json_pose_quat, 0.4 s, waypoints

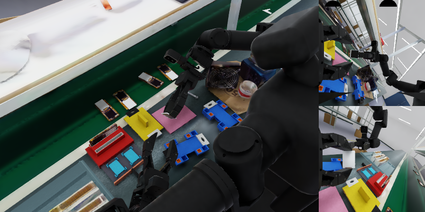R 325 84 144, -28 87 -40, 64 -14 -75, 57. L 261 178 152, 55 -83 8, -72 -52 -45, 59. Camera -56 497 862, 47 -44 -77, -69 -73 0
{"right": {"position": [0.325, 0.084, 0.144], "rotation": [0.541, -0.752, -0.368, -0.080], "gripper": 0.057}, "left": {"position": [0.261, 0.178, 0.152], "rotation": [0.185, 0.507, -0.453, 0.709], "gripper": 0.059}}

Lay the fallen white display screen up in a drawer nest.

{"right": {"position": [0.296, 0.112, 0.174], "rotation": [0.650, -0.657, -0.371, -0.093], "gripper": 0.052}, "left": {"position": [0.282, 0.145, 0.172], "rotation": [0.190, 0.403, -0.527, 0.724], "gripper": 0.060}}
